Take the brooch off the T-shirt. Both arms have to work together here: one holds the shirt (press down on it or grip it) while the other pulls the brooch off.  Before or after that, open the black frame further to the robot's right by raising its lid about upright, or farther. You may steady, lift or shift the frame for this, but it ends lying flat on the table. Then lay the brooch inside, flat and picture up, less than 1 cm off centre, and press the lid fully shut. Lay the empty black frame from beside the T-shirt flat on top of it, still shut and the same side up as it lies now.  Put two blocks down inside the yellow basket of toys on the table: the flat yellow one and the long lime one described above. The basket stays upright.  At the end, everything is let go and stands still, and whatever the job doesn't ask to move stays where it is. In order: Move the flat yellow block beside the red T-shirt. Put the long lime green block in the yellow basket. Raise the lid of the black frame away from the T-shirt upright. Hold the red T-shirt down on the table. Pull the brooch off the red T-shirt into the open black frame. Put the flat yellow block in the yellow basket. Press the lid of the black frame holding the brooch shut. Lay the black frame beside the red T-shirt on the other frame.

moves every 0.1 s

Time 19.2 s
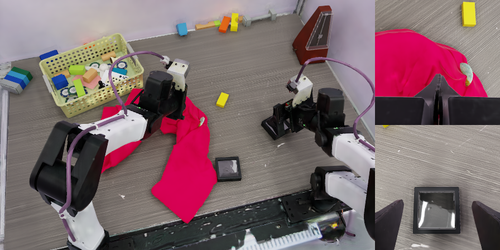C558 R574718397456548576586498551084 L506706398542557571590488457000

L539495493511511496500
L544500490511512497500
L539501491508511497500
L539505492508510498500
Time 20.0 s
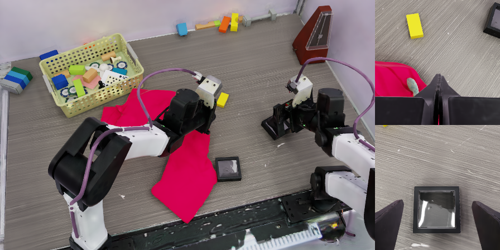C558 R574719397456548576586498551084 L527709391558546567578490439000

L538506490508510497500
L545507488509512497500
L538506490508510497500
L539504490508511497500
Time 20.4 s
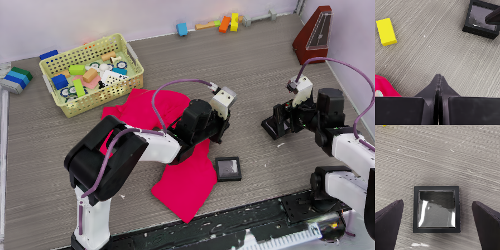C558 R574719397456548576586498551084 L538713386565543563572493431000

L540501492509511496500
L546500491510512495500
L543498492509511495500
L540493495509510495500
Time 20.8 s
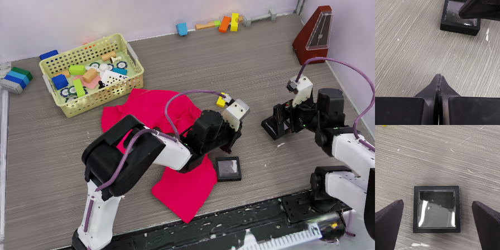C558 R574719397456548576586499551084 L546719382570541558566495425000

L536487499510508494500
L534486500509508494500
L532489499508507495500
L527492498507507496500
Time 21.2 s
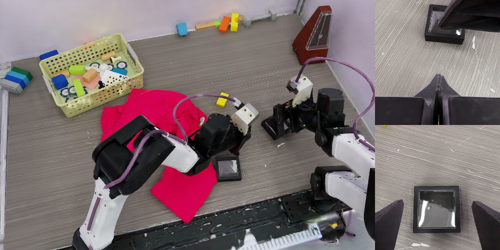C558 R574719397456548576586499551084 L554719380575536556560497420000

L524491499506506496500
L522491500506505496500
L521491500505505496500
L522491499505505496500
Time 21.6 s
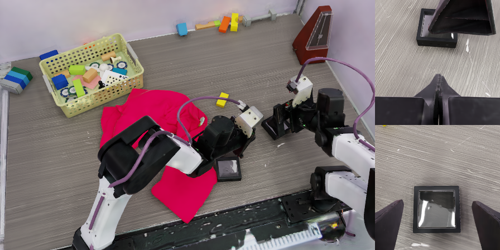C558 R574719397456548576586499551084 L556719379577535554558498419000

L521492499505505496500
L519491500505505496500
L516491501504504497500
L514490502504503497500
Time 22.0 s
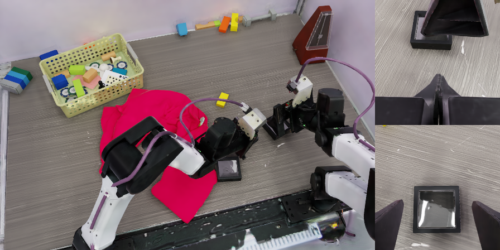C558 R574719397456548576586499551084 L558720378578533553556499417000

L513490502504503497500
L513491502503503497500
L512491501503502497500
L511492501503502497500
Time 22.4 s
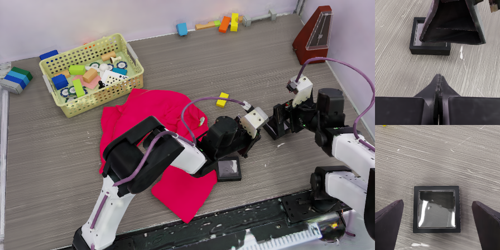C558 R574719397456548576586499551084 L561718379579531552555500417000

L507495500502501498500
L503498500
hold
hold
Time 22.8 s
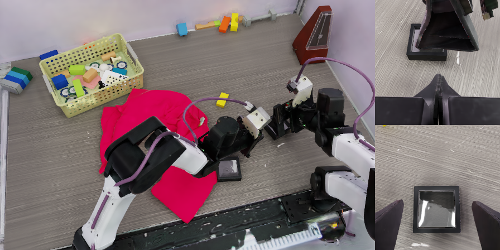C558 R574719397456548576586499551084 L562717379580529552554500416000

hold
R500506500 L504509504
R500512500 L509518507
R500517500 L512525509
R499515502 L511526507
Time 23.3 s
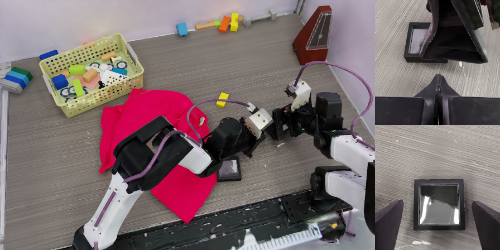C558 R574724395456551574586500551084 L565723381580530552554500416000

R499508505503500500500 L509519505
R499503508505500500500 L509510505
R499503508505500500500 L509504506
R499504506505499500500 L508503506
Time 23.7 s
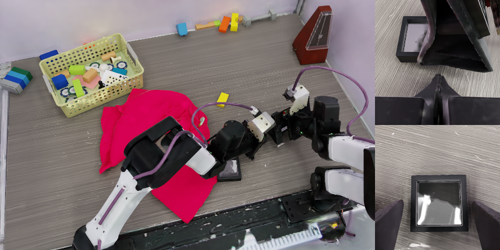C558 R575728395457551574586500550084 L567728382580530552554500416000

R499503506504499500500 L505504505
R498498506505499500500 L505505504
R498494507505499500500 L505506504
R499494506505499500500 L506506504
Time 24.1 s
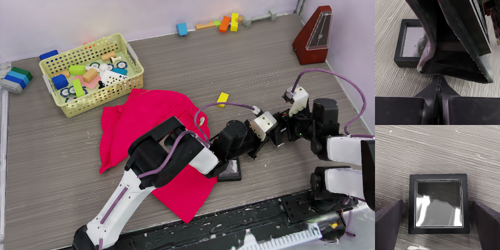C558 R575729395457551575586500550084 L569729383580529552554500416000

R499495505503499500500 L505506503
R499496503 L502504502
R499498502 L500502501
R499498502 L499502501
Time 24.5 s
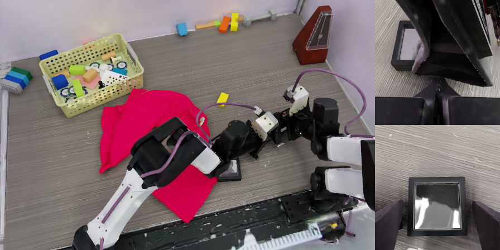C558 R575728396457549576586499550084 L570730384581529551554500416000

R499499501 L499502501
L499502501
L499502501
L499502501
L499502501
hold
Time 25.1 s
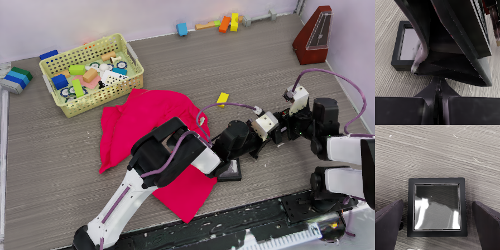C558 R575728396457549576586499550084 L570730384581529552554500416000

hold
hold
hold
hold
R499499501500500500474 L502501501
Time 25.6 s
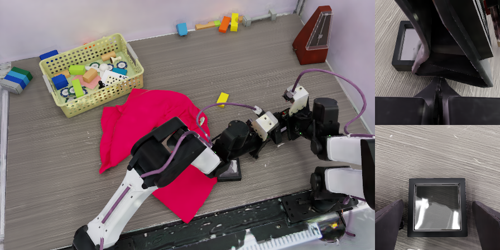C558 R574728396456549576586499551080 L570730384580529552554501416000

R499499501500500500474 L505501503
R500499501500500500482 L506501503
R500499501500500500490 L506502503
R500500500500500500490 L506503502
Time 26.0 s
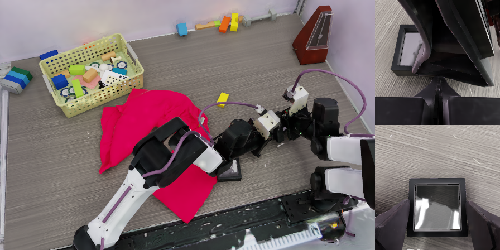C558 R575728396456548576586498551068 L572730385580529552554501416000

R499500500500500500490 L507501503
L505501502
R497501498 L503501500
R497501497 L502501499
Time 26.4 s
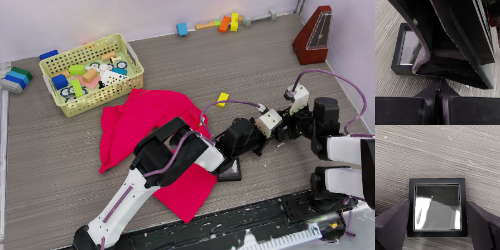C558 R576728397458548577587496550068 L573730386580529552555501416000

R497501497 L502501499
R497501497 L502501499
R497501497 L502501499
R497501498 L502501499
R497501497 L501501499
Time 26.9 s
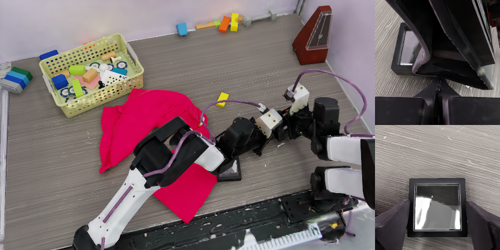C558 R576728397458548577587496549068 L573730386580529552555501416000

R497501497 L501501499
R497501497
R497501497
R497501497
R497501497
R496500498492500497490 L501501499
R496498499485500493490 L501501499
R496497500479500489490
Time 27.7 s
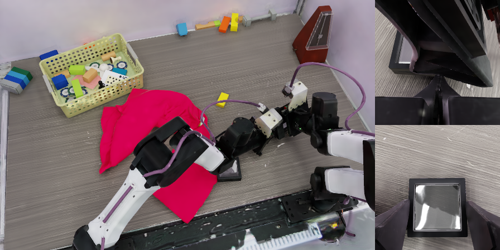C558 R575726399460554574587496550068 L573730387579529553555501417000

R497499498476500486490 L502501498
R500507493473501484490 L503501498
R503512490471501482490 L503501498
R503512489471501482490 L503501498
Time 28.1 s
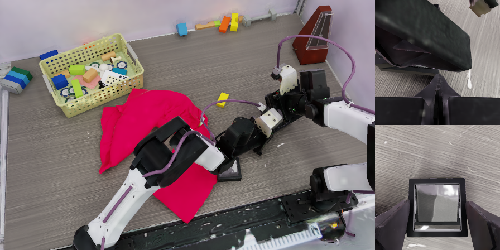C558 R573723401466570563586496551068 L573730387579529554556501417000

R503511489471501481490 L503501498
R504510488471501481490 L503501498
R504509488471502481490 L503501498
R505508487471502481490 L503501498
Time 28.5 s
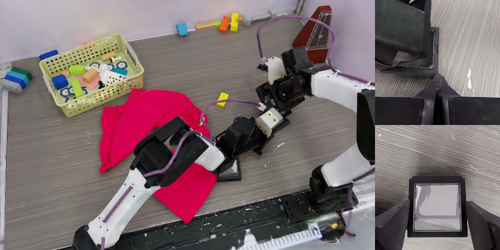C558 R572723403479589540584496553068 L573730387579530554556501417000

R505508487471503481490 L503501497
R505507487471503481490 L503501497
R505506486471503481490 L502501497
R505504486471503480490 L502501497
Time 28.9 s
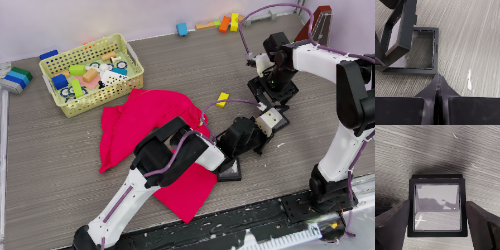C558 R571724405492597521584496554068 L573730387579530554556501417000

R505503486472502480490 L502500497
R505502486472502480490 L502501497
R505501486472502480490 L502501497
R505500486471502480490 L502501497
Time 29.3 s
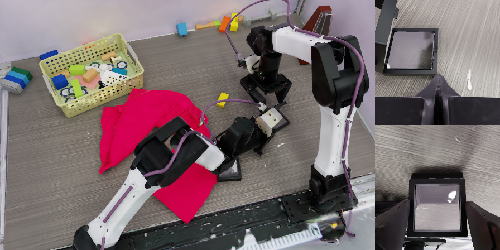C558 R570725407509599495584495555068 L573730387579530554556501417000

R505500486471502480490 L502501497
R505499485473501481490 L496501494
R506498484476501483490 L491502490
R506497483480501486490 L487503488
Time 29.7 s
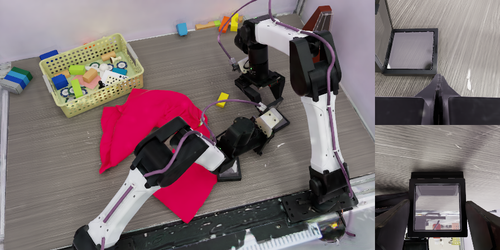C558 R569726408521594474584496555068 L573730387580529553555501417000

R507497483482501487490 L484503486
R507497485486500490490 L484503489
R508496487489499492490 L484501491498500503500
R509496489492498494490 L483499492498499503500
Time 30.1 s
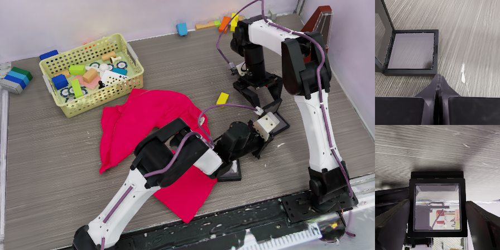C558 R569726406525590465585496553068 L572730384581526552554501416000

R509496490494497495490 L482498492498499504500
R509497492494497495490 L481495493498498504500
R510498494495496495490 L482494494498498503500
R511499496496496495490 L483494496498498503500
